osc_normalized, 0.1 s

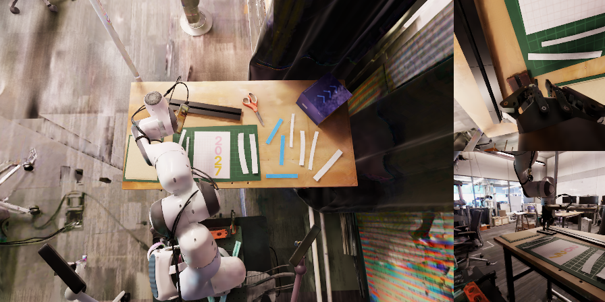R 653 222 52, -7 3 -100, -95 30 8, 20. Camera 225 -60 1308, 24 -1 -97, -3 -100 0

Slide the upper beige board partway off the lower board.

[-0.020, 0.088, -0.002, 0.003, 0.001, 0.032, 0.54]
